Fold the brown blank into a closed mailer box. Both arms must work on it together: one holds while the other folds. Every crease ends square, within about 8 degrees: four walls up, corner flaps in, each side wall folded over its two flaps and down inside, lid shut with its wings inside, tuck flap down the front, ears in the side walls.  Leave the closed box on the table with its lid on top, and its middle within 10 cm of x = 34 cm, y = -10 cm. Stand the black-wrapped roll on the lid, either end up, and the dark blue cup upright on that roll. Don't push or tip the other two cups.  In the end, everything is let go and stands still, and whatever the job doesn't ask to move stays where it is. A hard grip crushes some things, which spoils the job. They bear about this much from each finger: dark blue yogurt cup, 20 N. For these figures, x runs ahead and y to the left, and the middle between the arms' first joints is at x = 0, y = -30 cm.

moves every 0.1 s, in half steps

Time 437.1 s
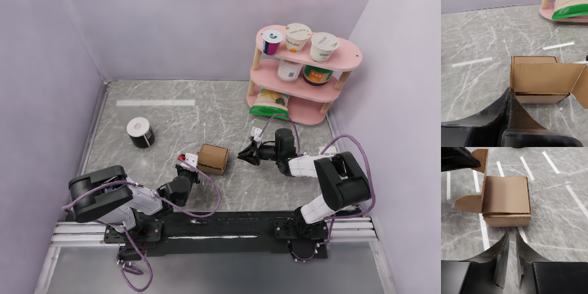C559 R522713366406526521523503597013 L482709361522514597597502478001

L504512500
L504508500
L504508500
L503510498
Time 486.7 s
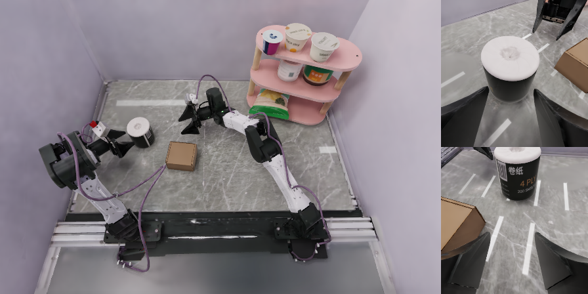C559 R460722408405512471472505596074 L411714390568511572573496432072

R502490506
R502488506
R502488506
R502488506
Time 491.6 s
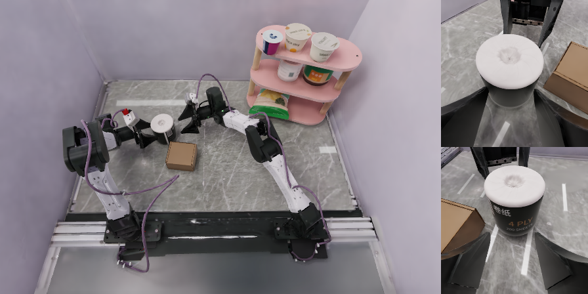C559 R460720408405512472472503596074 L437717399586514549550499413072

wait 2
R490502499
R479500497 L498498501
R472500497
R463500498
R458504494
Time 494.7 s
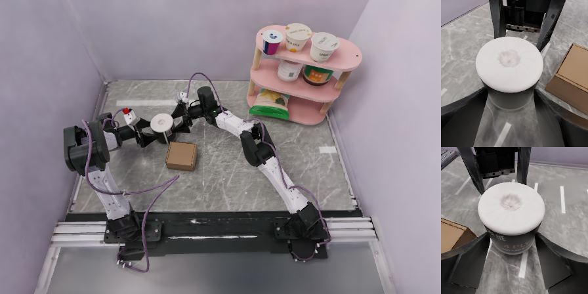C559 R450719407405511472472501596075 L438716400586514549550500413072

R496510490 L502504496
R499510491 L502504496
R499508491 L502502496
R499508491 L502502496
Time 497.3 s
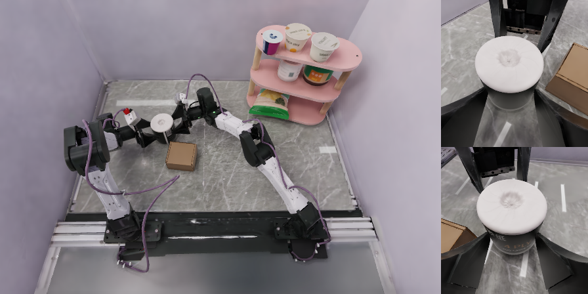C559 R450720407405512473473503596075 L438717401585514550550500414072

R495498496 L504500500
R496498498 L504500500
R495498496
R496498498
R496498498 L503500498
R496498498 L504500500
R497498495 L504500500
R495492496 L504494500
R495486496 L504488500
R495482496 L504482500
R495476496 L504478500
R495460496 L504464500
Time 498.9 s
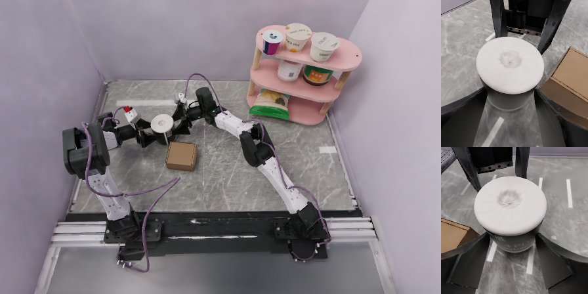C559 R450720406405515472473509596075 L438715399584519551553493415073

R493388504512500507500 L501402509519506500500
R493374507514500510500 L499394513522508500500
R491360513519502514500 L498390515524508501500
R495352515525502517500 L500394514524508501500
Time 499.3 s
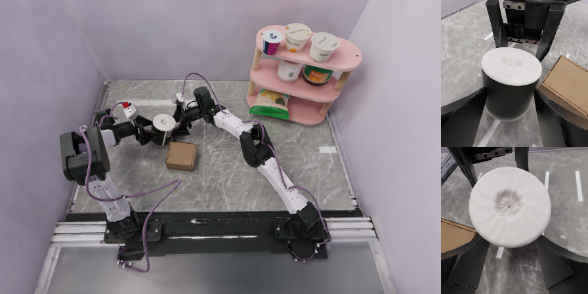C559 R450720403406517470473518594075 L440708398584519550553491415073

R496352519527502520500 L497412514524508501500
R498350527531502523500 L493428514522506500500
R499346536535504525500 L489440516522506500500
R503344541536504527500 L489442519524506501500
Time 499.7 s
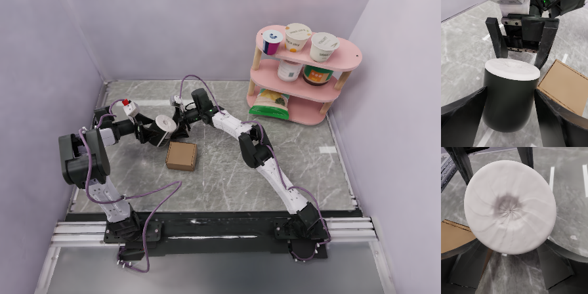C559 R449722400407519468472523593075 L440705398585520550552490415073

R502342544537504528500 L487442520525506503500
R502340544537504528500 L487442520527506502500
R503344541537504528500 L487446518525504503500
R504356536533502526500 L489462512520502501500
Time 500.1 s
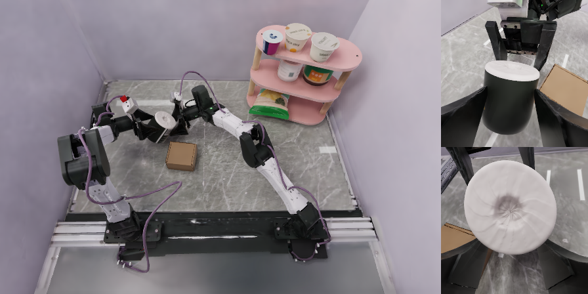C559 R449716402406518470473517595075 L441699399586515548549496413073

R506368525528502522500 L490470504514500503500
R509386513524500518500 L493482500
R507406500519500514500 L498490494496496500500
R503434493514498510500 L502504492491496501500
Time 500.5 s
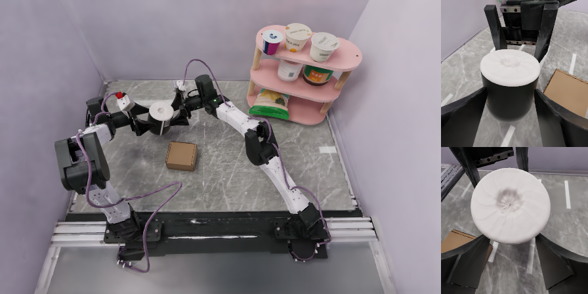C559 R451701406405514473474508596075 L440692399587512549548505413073

R498464489510496508500 L503516493487496499500
R492486488506496506500 L503526493485496498500
R490504488504496502500 L504528495485496498500
R491510487 L504528495485496498500
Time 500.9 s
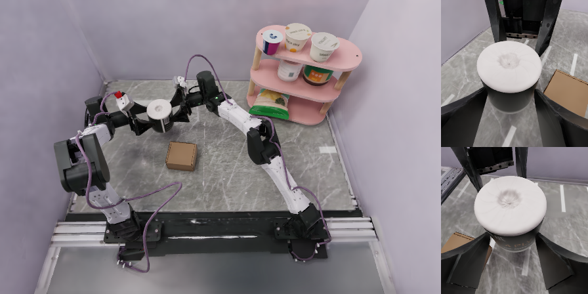C559 R451697406404513474474504597075 L439691399586512549549506413073

R491510487 L506528494485496498500
R491510487 L504526495486496500500
R492508488 L504524495487496499500
R492506488 L505522497490498499500
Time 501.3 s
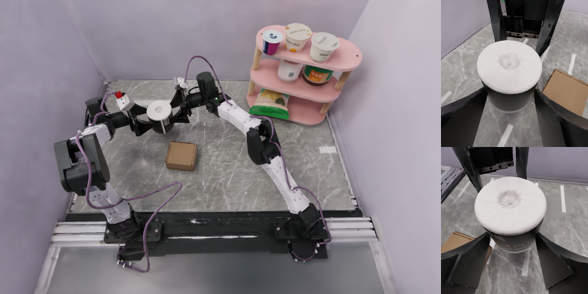C559 R451698406404513474474504596075 L439692399586513550550502413073

R494502490 L505518497493498500500
R495500492 L506512498
R495498492 L504510500
R496496493 L504506500
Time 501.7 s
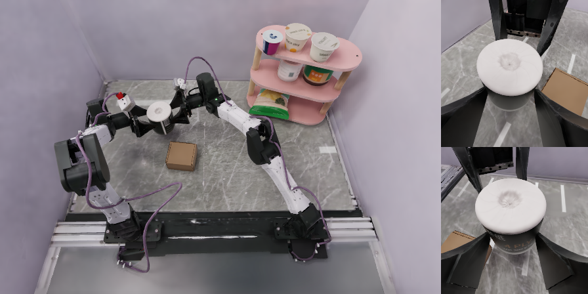C559 R451699406404513473474504596075 L439694399585515551551500414073

R494494494 L504504500
R494494494 L503502498
R494496494 L503502498
R494496494
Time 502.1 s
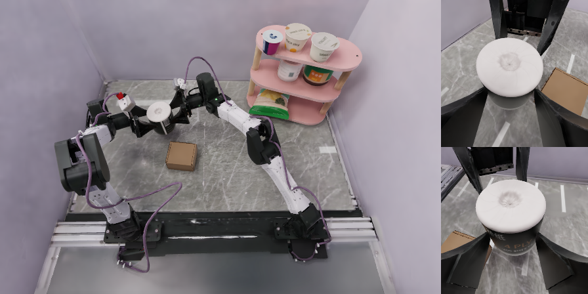C559 R451699405405513473474504596075 L439694399585515551551499414073

R495496496
R494496494
R495496496
R495496496
R495496496 L503498498
R495496496 L503498498
R495496496 L503498498
R497496495 L504498500
R495496496 L504494500
R494498494 L504492500
R496498493 L504492500
R496498490 L506490501
R502498485 L508490495
R506498480 L512490490
R509498470 L515492483
R513496465 L518488479
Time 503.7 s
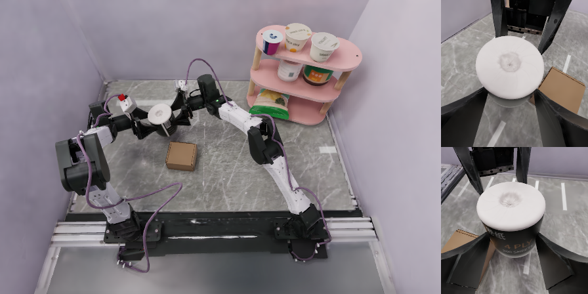C559 R453700403404514474475505597075 L441697397585516549551495414073

R516492461 L520478475510502501500
R516490461503496505500 L522468474514502503500
R516490461503496505500 L523464473518500505500
R516496461 L524462475519500504500
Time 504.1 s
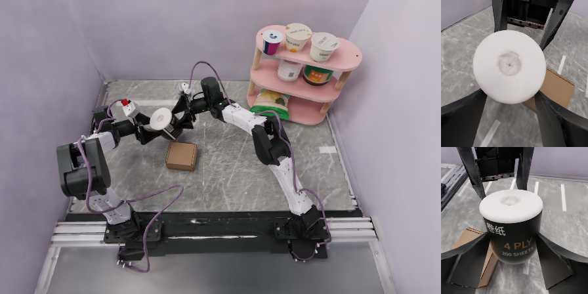C559 R456697398404513474474503597075 L444698391586517549551491414073

R519508459 L525464472519500504500
R520516461 L526464474519502504500
R520520461 L524462475519502504500
R520524464 L524460475522502505500
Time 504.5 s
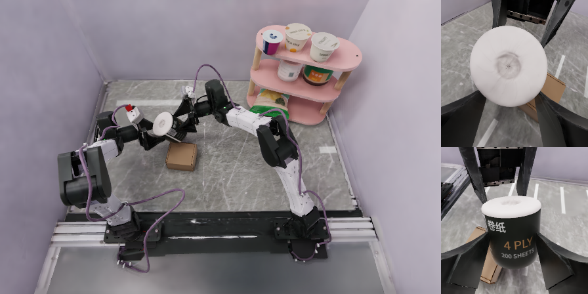C559 R460695392404512473473501596075 L448699386585518549551491414074

R520526464 L524458475522502505500
R522532464493500497500 L524458475522502505500
R523536466492502495500 L525456477524502504500
R524542468491502494500 L525456477524502504500
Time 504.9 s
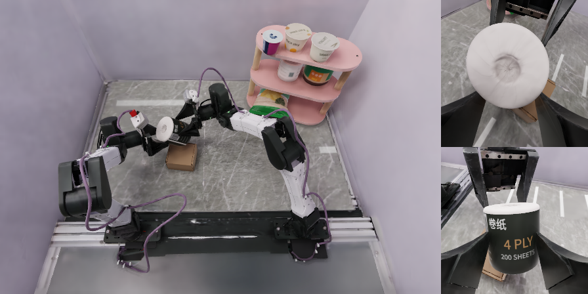C559 R463692386405511472471498596076 L453699380585519549551490415074

R526546469490504492500 L524456478525502503500
R525550472487504491500 L522454479525502503500
R526552474487504491500 L520452480527502502500
R522552479487506491500 L518452484527502502500
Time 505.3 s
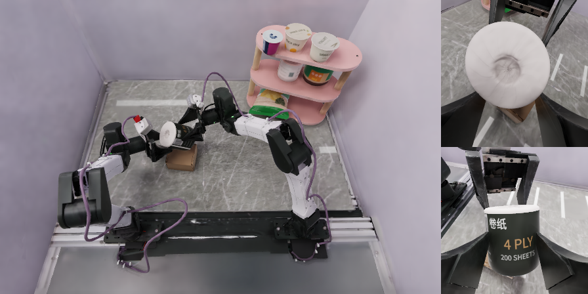C559 R466692380405510471470497595076 L456700374585520549551489415074

R518552484487506491500 L515452490527502502500
R517552489487506491500 L514452496527504502500
R515552493488506489500 L511452498528502503500
R513554494486506490500 L509452499527502502500
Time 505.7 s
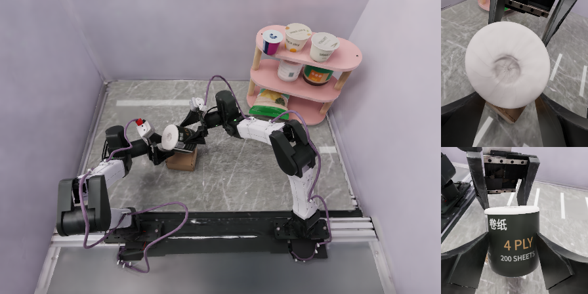C559 R468691377405510470470496595076 L459700371585520549551489415074

R513554494486506490500 L511452498527502502500
R516556495486508490500 L511452498527504502500
R514556496486508490500 L510452501527504502500
R511554502488508489500 L506452506529504501500
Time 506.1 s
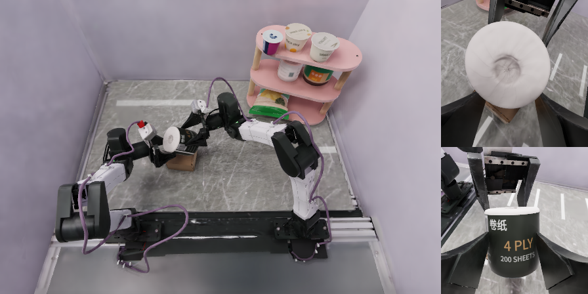C559 R469691374405509470469495595076 L460700369585520549551489415074

R507556507485508488500 L503452508529504501500
R505558508485508488500 L500454512527504502500
R506560510484508486500 L500452512527504502500
R506560510484508486500 L500452512529504501500
R506560510484508486500 L500452512529504501500
R508560512484508486500 L500452512529504501500
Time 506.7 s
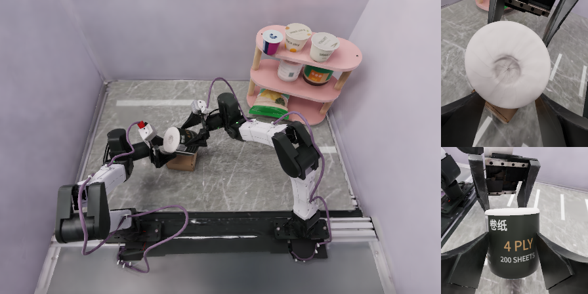C559 R469690374405509470469495595076 L460700368585520549551489415074

R508560512484508486500 L500452512530504502500
R508560512484508486500 L501452513530504502500
R508560512484508486500 L501452513530504502500
R508560512484508486500 L501452513530504502500
R508560512484508486500 L500450512530504502500
R508560512484508486500 L499450513530504502500
R508560512484508486500 L499450513530504502500
R508560512484508486500 L499452513530504502500
R500500500500500500500 L500500500500500500500
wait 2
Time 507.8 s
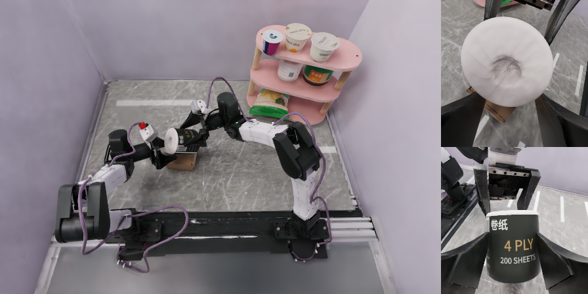C559 R468687372406507468467492594076 L461702367586522547550485415074

R504516510 L495488508507498500500
R511538524490508492500 L487478518513496501500
R521550541488512489500 L483478522515494502500
R521550541485512488500 L483480522514494503500
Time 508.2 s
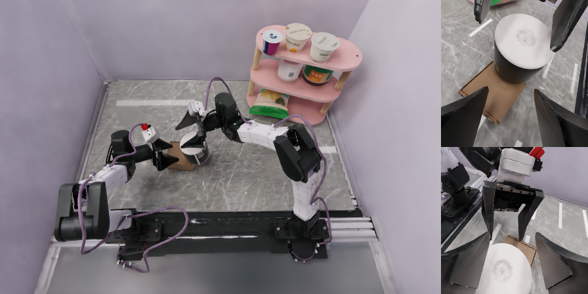C559 R467684369407506465465488593075 L463702366587521545548484414073

R519550538486512490500 L485480521514494503500
R512542526489508490500 L487484518511494502500
R504524510493504493500 L493486514508496502500
R499508498 L496488509507498503500
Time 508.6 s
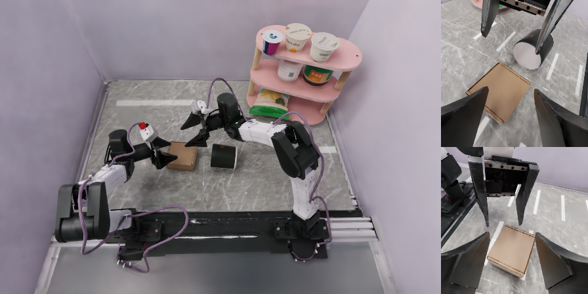C559 R469691374405509469468495595075 L461700367586520547550487414073

R498496497 L497494507
R496492498 L498500504
R497490499 L497506499
R497490499 L499508498
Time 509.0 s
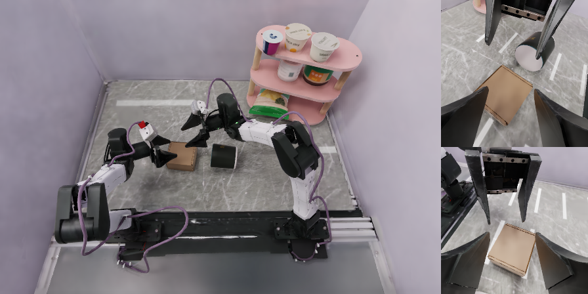C559 R469691374405510469469496595075 L461699368586519547550490414073

R497490499 L499508498
R499490498 L499508498
R499492498 L499506498
R499494498 L499504498
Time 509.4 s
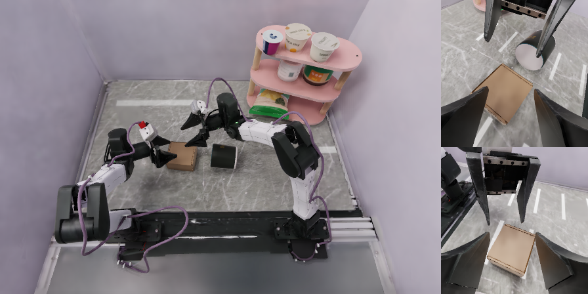C559 R469691374405509469469495595075 L461699368586520548550489414073

R498494497
R498494497
R501496497
R501496497
R529496498499506498500
R560498497495514496500
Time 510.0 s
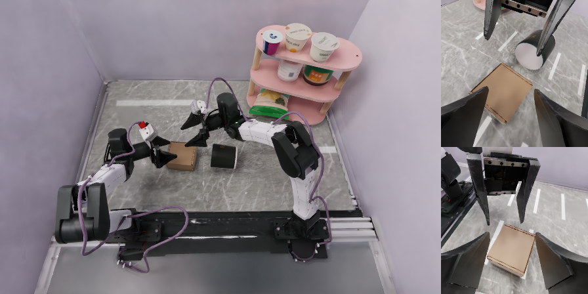C559 R470691373405509469469496595075 L461700368586520548550489414073

R574500498493518493500
R591502501492522491500
R595506511491526489500
R589520505490522488500
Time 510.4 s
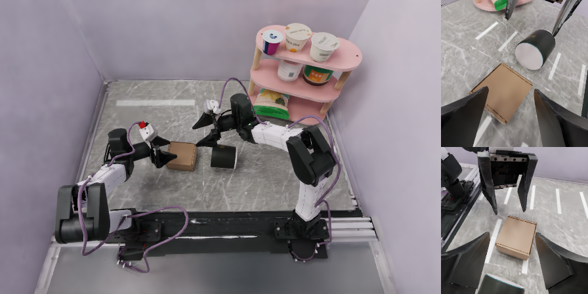C559 R481688373403511478478497597075 L461700368585520548550489414073

R592526503487524487505 L516500506502510506500
R594528502486524485505 L531500511504520514500
R587528499486522485500 L537500514505524516500
R591530494489520486500 L547512510503528519492
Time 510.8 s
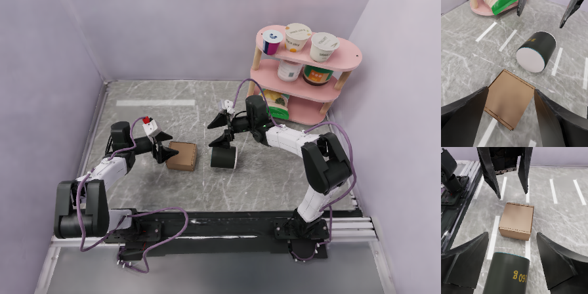C559 R494688373402515489489501599079 L464697371588522543545496411072

R593536490490518488500 L548524505498530523492
R586544486490514488500 L544526503497528521494
R589548483490514488500 L545524504498530523495
R589546479491512489500 L546526501499532524495
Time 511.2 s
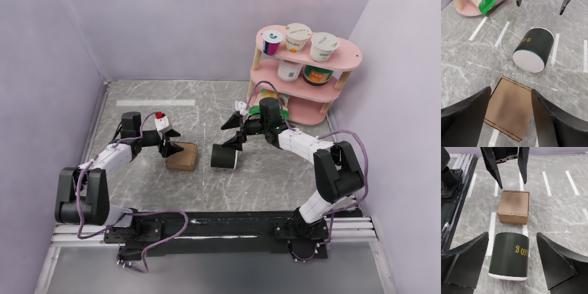C559 R506690373402520497498502600079 L471697373590530531532502405062

R583546473491510489500 L544526498498530523500
R587544473491510489505 L547534496495530522495
R588542470492508491505 L547546489494530520500
R581544467490506492500 L545550488493528519500
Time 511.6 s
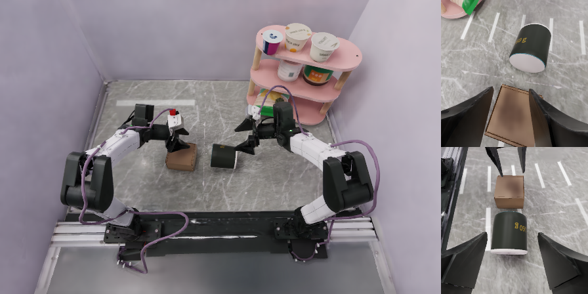C559 R519693372403525506506501600084 L478700375590539519517507402057

R585546462488506493500 L549554488492528517500
R586546459487504494500 L551554487494528516500
R576542459487504494500 L548548490494526513500
R579548457486504497500 L552552488494528513493
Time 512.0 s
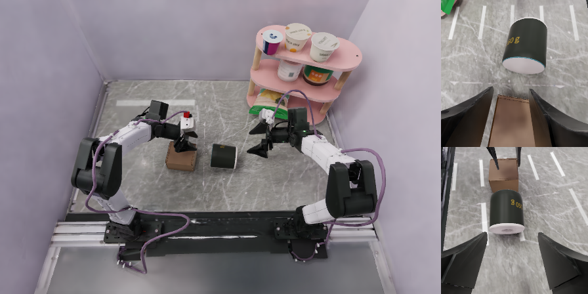C559 R532696371405529513513500599084 L485706375589545507504507400056

R576554452486502497500 L553556490493530514493
R556548454486500500500 L543546489493524512495
R535564459485498502500 L532552484494516509500
R507578460487494506500 L519556478493508504500
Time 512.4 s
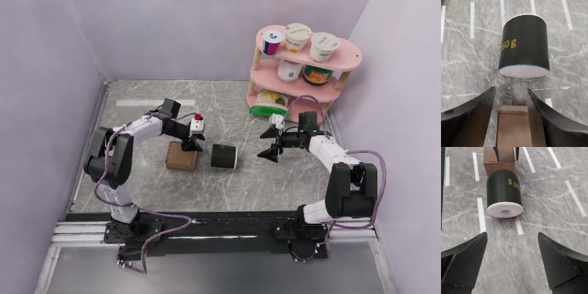C559 R541701369407534516516499599084 L490711376587549498494507400050

R500598462487494509500 L517562482493504504500
R501604471487496509500 L521576482492504503500
R501596483494496509500 L518568479490502504500
R500586488498496508500 L513550480491502501500
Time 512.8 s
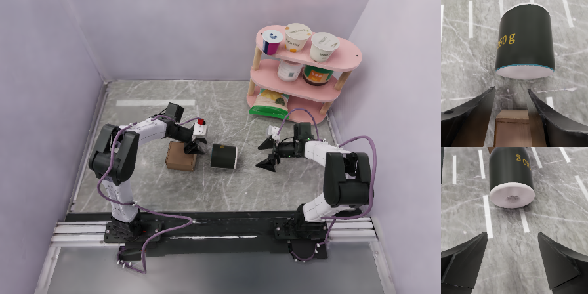C559 R541716366407535512515505599084 L492718376586550497492507401050

R499574491499498510500 L508530483493502500500
R496564490499498510500 L505522482493502500500
R495556489499498510500 L505524478491502501500
R494552487498498511500 L505524478489502502500
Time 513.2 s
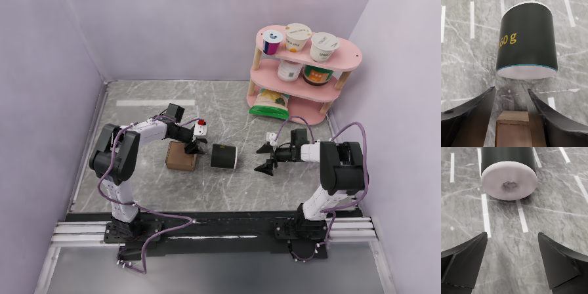C559 R541725366407535512514503599084 L492718376586550498492509401050

R495538484496498509500 L512528478489502502500
R494524483495498510500 L519526481491502501500
R495510482494500509500 L525520487
R496508479492500510500 L527510494
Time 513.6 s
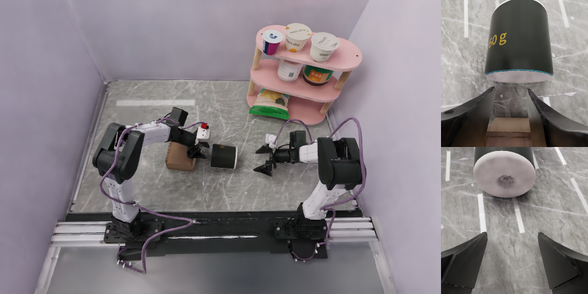C559 R541728368407534514514499599084 L495722373586551494491504401050

R495510474488500510500 L529504498
R497510473487500509500 L532504498
R497508476487498509500 L532504498
R496506483490498506500 L533504500
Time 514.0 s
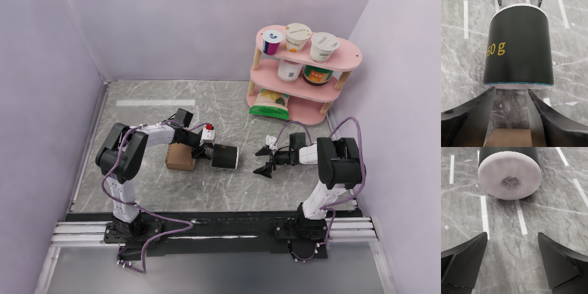C559 R541729365406532512514502599084 L500722372586550494490504401050

R498504489493500504500 L532502498
R500502493 L529500501
R502500496 L527498502
L525496505
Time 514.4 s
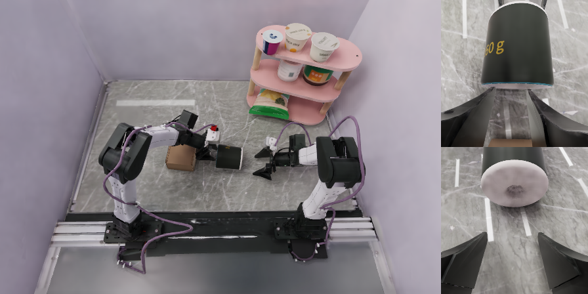C559 R540729364405531511514506599084 L504723371586551494491503400050

R502498503 L525496505
R502498503 L525494505
L524492508
L518490510
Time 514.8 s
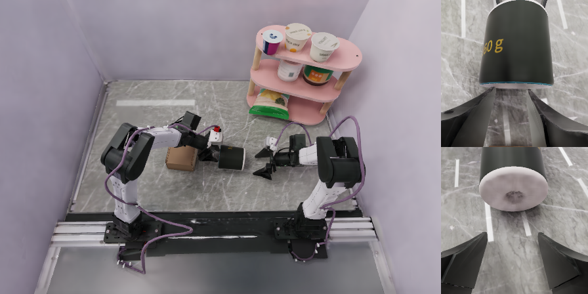C559 R540729364406531511514506599084 L506724370586551493491502400050

L515490512
L510488512
L509488513
L509488513
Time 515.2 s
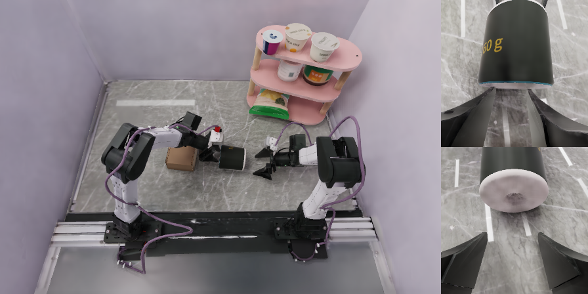C559 R540729364406531511514506599084 L506724370586551494491502400050

L510488512
L509488513
L508488512
L505490508
L503494505
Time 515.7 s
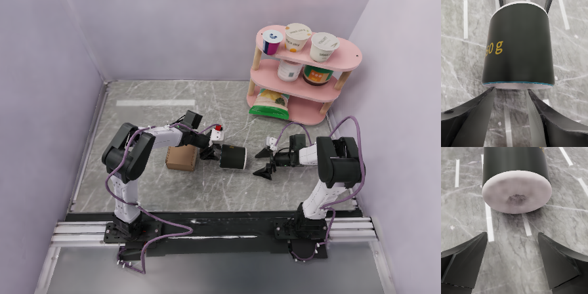C559 R540729364406531511514506599084 L507723372586551495491504400050

R499498503
hold
hold
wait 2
R492504505502498503500 L505500497
